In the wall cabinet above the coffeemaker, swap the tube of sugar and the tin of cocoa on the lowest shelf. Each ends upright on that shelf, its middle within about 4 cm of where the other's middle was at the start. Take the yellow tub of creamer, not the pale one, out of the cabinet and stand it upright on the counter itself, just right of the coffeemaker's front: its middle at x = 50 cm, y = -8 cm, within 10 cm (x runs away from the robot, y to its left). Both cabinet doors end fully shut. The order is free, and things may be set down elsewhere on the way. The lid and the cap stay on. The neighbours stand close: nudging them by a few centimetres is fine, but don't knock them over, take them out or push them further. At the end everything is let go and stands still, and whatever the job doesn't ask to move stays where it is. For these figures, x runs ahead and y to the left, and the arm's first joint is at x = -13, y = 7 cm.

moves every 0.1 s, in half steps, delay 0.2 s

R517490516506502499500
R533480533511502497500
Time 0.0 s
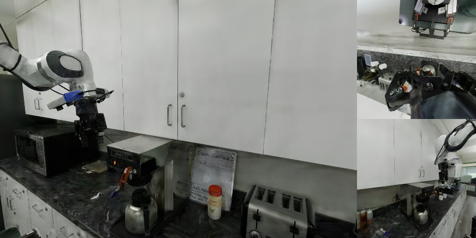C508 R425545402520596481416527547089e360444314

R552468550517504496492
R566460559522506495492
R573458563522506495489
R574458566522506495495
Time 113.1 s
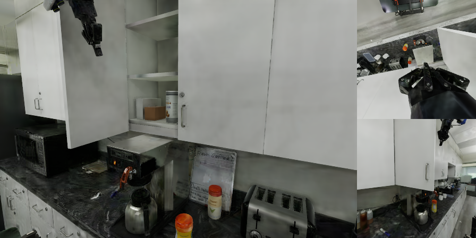C508 R428462413519596522431497573000e365446302

R402506453
R402506455
R401508457496502501500
R399506457
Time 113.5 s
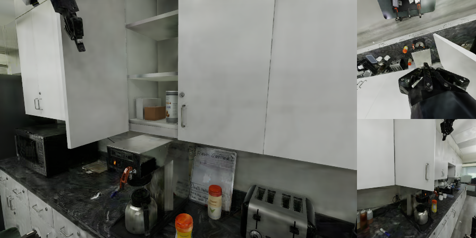C508 R415459410520596521433498574000e362447298

R399506457
R401504457498502501500
R403500458
R403498460498504501500
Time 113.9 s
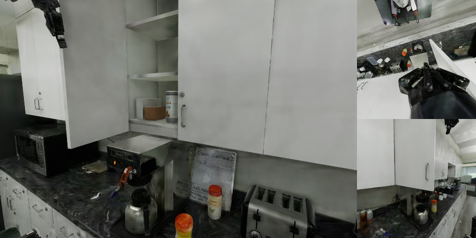C508 R402457408520596520433499575000e359449295

R404496462
R406496471498506500500
R410496482499508496500
R420498505500516490500
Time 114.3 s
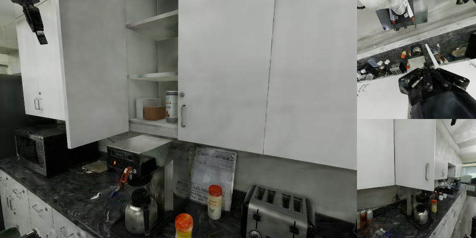C508 R386455405520596520435498576000e355450293

R432500524504522484500
R457506547505526479500
R483510568508530475500
R515510582509532471500
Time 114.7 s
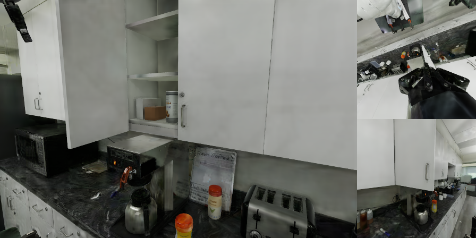C508 R372453407525595521440499580000e352451294

R532510586510532469500
R540510588510530469500e496486559
R540508586512528470500e499486562
R537508585512528470500
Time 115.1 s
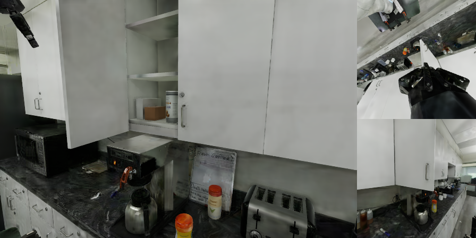C508 R371455420539590520453500588000e348449302

R535506585512528470500
R533506584512526468500
R531504584510526469500
R550502547508516477500
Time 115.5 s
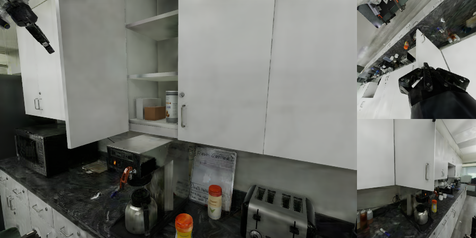C508 R375456434552583519467499594000e349447312

R569498513504508484500
R576492486501502488500
R584492467499496487500
R589498458497492487500
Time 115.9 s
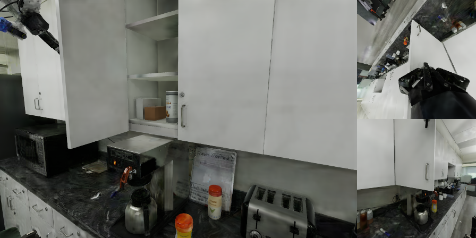C508 R382458442559579517476497597000e351446320

R588502452497490487500
R595506449495488486500
R593510451497486489500
R588514454496486491500
